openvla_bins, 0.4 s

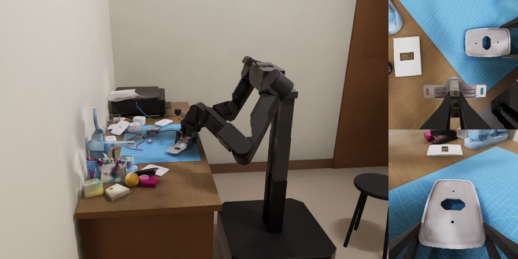R -70 83 2010, -47 69 -55, -85 -19 49, 80. L -50 28 1794, -39 75 54, 53 -30 80, 10. Camera 803, 0 -94 -34

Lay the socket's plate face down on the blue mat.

128 129 128 128 128 128 169 128 131 132 120 135 109 0
